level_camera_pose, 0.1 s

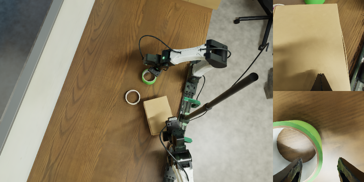R 112 1261 442, -18 98 11, 56 1 83, 43. L 176 1194 109, -16 68 72, 98 3 20, 0. Camera 1322, 0 97 24, 100 0 0
R528815361482598511556501583043 L544799277484568572598503520000

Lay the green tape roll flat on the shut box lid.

R529822361487599511556498583044 L545791280487561578599500517000
